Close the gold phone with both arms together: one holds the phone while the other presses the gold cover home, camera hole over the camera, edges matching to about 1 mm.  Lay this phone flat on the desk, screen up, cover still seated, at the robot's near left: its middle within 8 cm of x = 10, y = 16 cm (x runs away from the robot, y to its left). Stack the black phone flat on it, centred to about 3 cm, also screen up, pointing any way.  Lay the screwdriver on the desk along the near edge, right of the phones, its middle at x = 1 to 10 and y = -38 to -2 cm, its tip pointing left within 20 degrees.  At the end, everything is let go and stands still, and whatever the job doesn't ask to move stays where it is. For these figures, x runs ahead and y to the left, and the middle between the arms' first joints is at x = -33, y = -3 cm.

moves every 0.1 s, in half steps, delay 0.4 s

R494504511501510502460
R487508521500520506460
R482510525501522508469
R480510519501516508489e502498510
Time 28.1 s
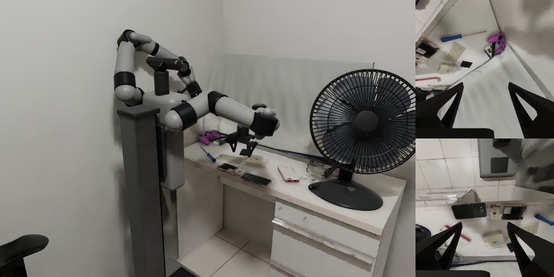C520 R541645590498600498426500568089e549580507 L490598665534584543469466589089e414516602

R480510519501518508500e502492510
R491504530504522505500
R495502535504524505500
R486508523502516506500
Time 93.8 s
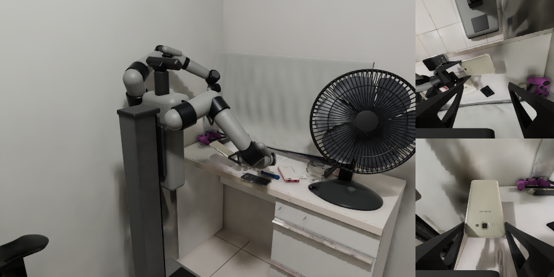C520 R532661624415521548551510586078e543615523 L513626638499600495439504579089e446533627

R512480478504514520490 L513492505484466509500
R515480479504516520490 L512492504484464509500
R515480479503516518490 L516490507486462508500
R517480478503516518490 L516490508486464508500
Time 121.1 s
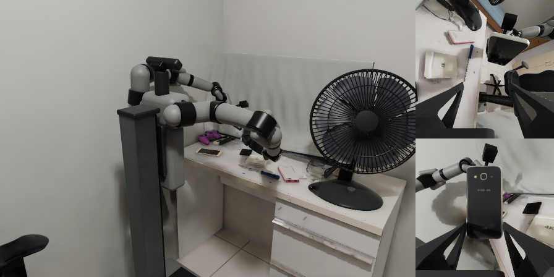C520 R548631609449492585566559546071e546579501 L541624637536551422456436438089e452558641

R501486513506510510490 L506482489485498491500
R502488510505510511490 L505484491486500493500
R502488510504508509490 L506486493489500494500
R504490509506508509490 L506486493489498494500
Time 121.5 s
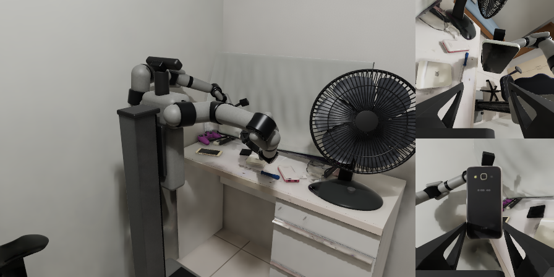C520 R547629611455484588563564545071e546581500 L543620635540540418453432444089e451560642

R503490507505508507490 L505488496491498495500
R502492506503506507490 L503490497491500495500
R503492507502506506490 L503490497491500495500
R503492507502506506490 L505488496491500495500
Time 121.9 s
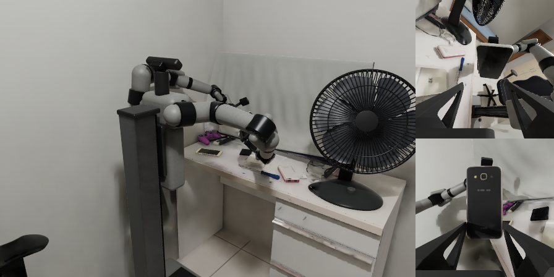C520 R546626613460477589560567544071e546582500 L545618633543531415450430449089e451561643

R501492508503508507490 L505488496491498495500
R503492507505508507490 L505486496491498493500
R503492507505508507490 L503490497491500493500
R502492506503506507490 L503490497491500495500
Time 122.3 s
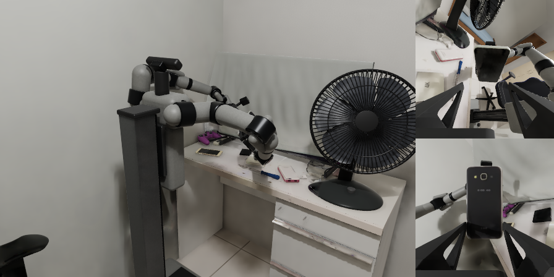C520 R546626614463475589557569544071e546584500 L545616632544527414449429452089e451563643

R503492507503506507490 L502488495491500495500
R503492507502508506490 L504486494491498495500
R503492507503508507490 L504488494491500495500
R504494505502506506490 L503492497494500496500
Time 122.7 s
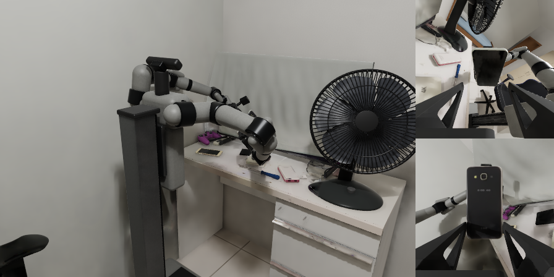C520 R545625614466471589556570544071e545585500 L546615632545522413447429454089e450564644

R505496502 L502496499
R505496502 L500496500
R505498502 L500496500
R507500501 L500496500
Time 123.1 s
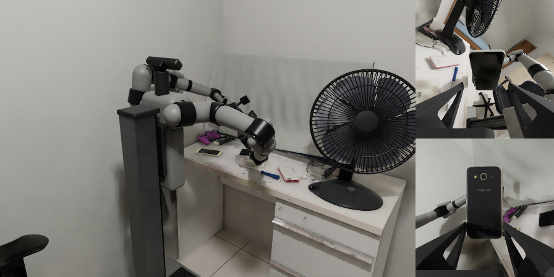C520 R545624615469468590554572544071e545586500 L547613631546517413446428457089e450564644

R507498501 L500494500
R504498500
hold
hold
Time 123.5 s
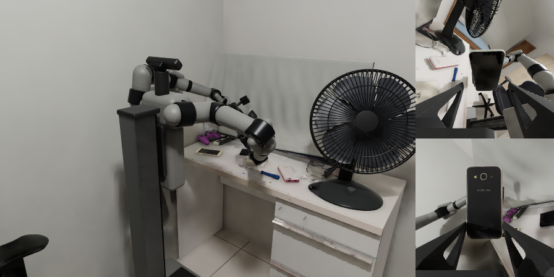C520 R545623616470468590553572544071e545586500 L547613631546516413445428458089e450565644

hold
L508500484501498502500
L515502472
L516506470503498503500
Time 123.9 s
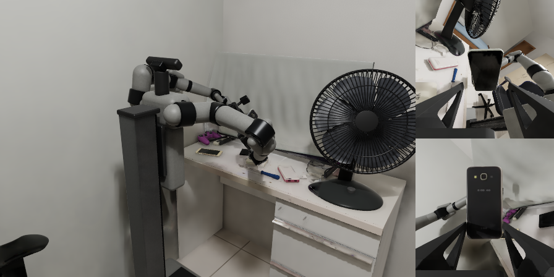C520 R545623616471468590554572543071e545586500 L547613630546515413445428458089e450565644

L514506475
L512506476
L511506478
L510508481
L510508481
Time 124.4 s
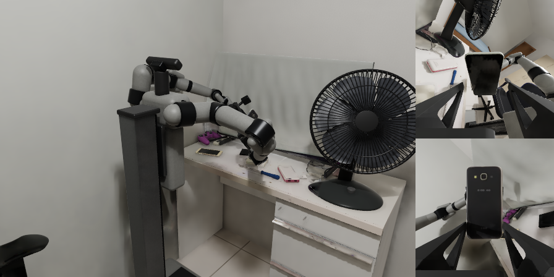C520 R545623616471468590554572543071e545586500 L549612627548515413446428457089e450565644

L510508481
L510510481
L505510487
L503508490
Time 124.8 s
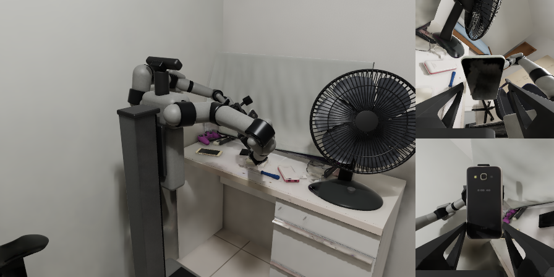C520 R545623616471468590554572543071e545586500 L551612624548515414445428457089e451565644

L500508494
L500508496
L501508497
L501508497
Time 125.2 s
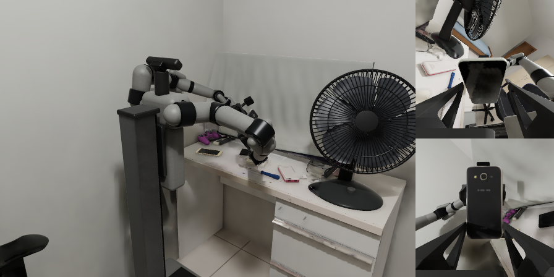C520 R545623616471468590554572543071e545586500 L552612622548515413445428457089e451565644

L502506499
hold
hold
hold
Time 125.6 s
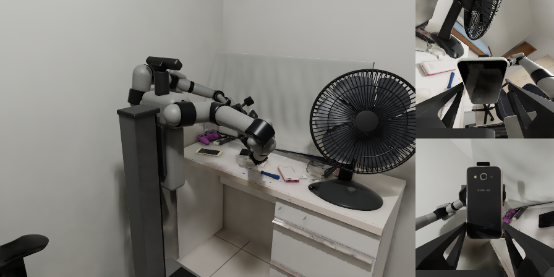C520 R545623616471468590554572543071e545586500 L552613622548515413445428457089e452565644

L498502501500500500491
L498500501500500500491
L499500503500500500482
L499500503500500500482
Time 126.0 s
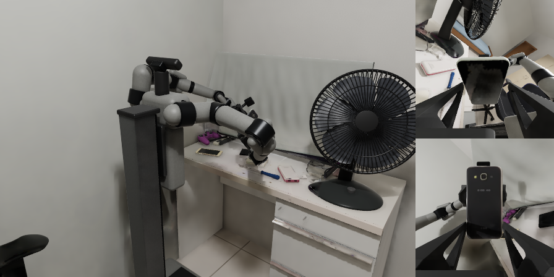C520 R545623616471468590554572543071e545586500 L553613621547516413446428457089e452565644

L499498498500500500482
L499498498500500500482
L499498498500500500491
L498498496500500500491
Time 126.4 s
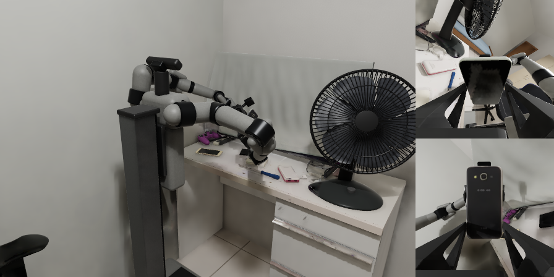C520 R545623616471467590554572543071e545586500 L553613621548516414446428456072e452565644

L498500496500500500491
L500500496
hold
hold
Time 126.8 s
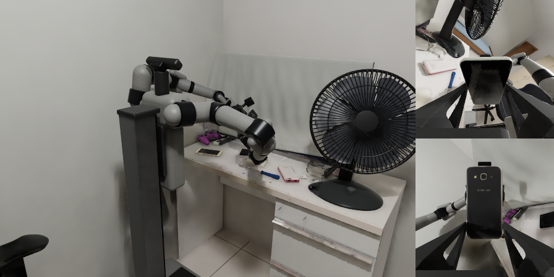C520 R545623616471467590554572543071e545586500 L553613621548516414446428456072e452565644

hold
R500500500500500500519
R500500500500500500519
R500500500500500500518
L502496506
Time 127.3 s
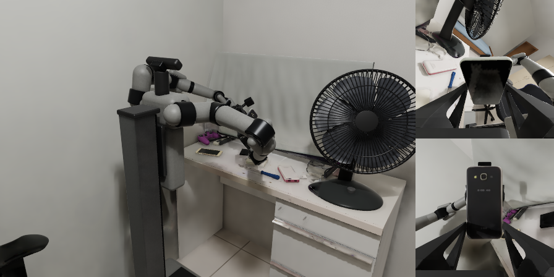C520 R545623616471467590554572544071e545586500 L553613621548516414446428456072e452565644

L502496506
L502496506
L502496506
L502496504
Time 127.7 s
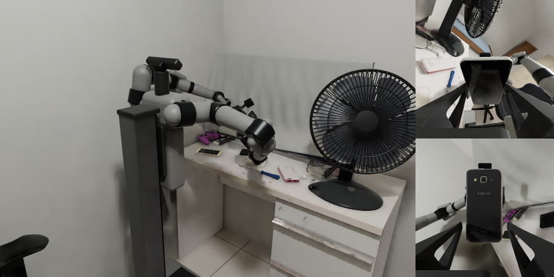C520 R545623616471467590554572544088e545586500 L552614620547517413446427457072e451565644

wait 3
L487494527
L472490553
L466490566
L462512556515502509490
L461530537526506517490
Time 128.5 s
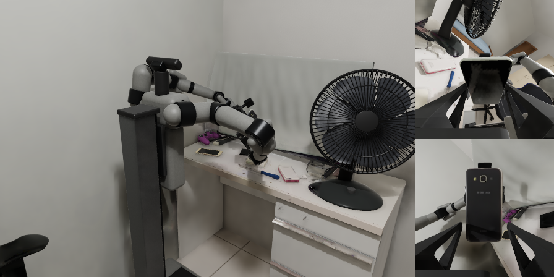C520 R545623616471467590554572544088e545586500 L552614621547516413446428457072e451565644

L459534532532506521490
L457536533534506521490
L455540538534504521490
L456540540535504522490
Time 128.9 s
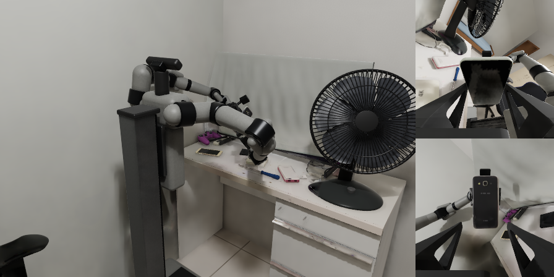C520 R545623616471467590554572544088e545586500 L546614631547522414448429453072e449563644

L456538540535504522490
L459536536536506520490
L459538536536506520490
L458540534535506522490
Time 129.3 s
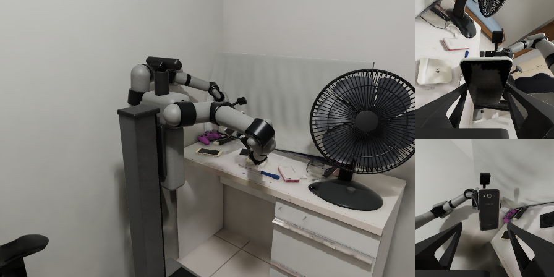C520 R545623616471467590554572544088e545586500 L537622638538549421456435438072e448556642

L457540533535506522490
L459538532534506521490
L459536532534508521490
L457538533535508522490
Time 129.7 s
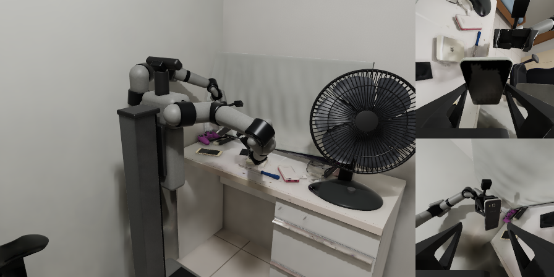C520 R545623616471467590554572544088e545586500 L530628646529568433462444426072e448552640

L457538533535506522490
L459536532534506521490
L458536534534508521490
L456536535535508522490
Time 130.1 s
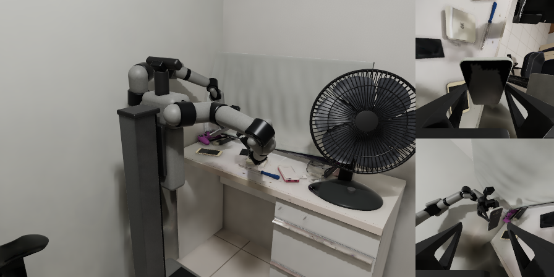C520 R545623616471467590554572544088e545586500 L522635653517585450466457416072e449549638

L457538533535508522490
L459538532535508522490
L458544534529506518490
L457548537523506514490
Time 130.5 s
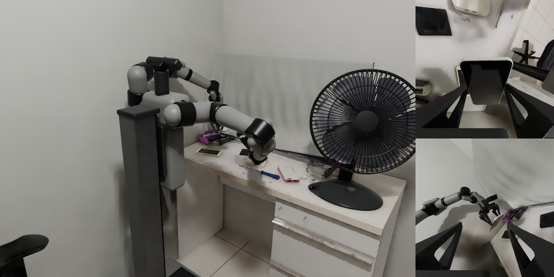C520 R545623616471467590554572544088e545586500 L514643659503596471468473409072e451548636

L457546533518504512490
L461542527515502511490
L472534520512502508490
L477528518509504507490
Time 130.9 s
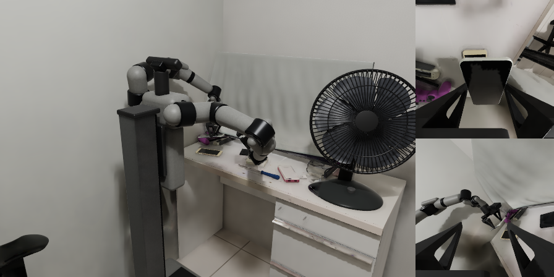C520 R545623616471467590554572544088e545586500 L507650666490599491467489406072e453549634

L477524518507502508490
L481520516507502506490
L483516518509502505490
L485514517508502503490
